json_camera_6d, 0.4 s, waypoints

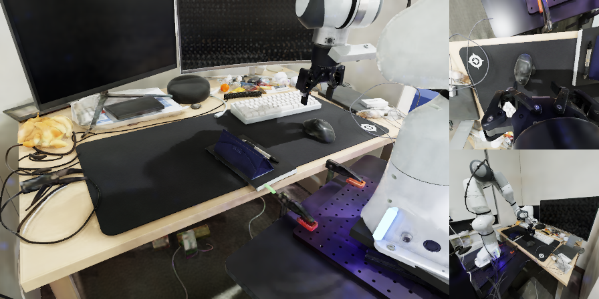R 269 -140 866, -4 85 52, -90 20 -40, 88. Camera 443, 1 -85 -52
{"arm": {"position": [0.269, -0.140, 0.866], "rotation": [0.439, 0.488, -0.754, -0.897, 0.197, -0.395], "gripper": 0.088}}

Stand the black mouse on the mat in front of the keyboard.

{"arm": {"position": [0.264, -0.159, 0.840], "rotation": [0.522, 0.452, -0.723, -0.853, 0.269, -0.448], "gripper": 0.088}}
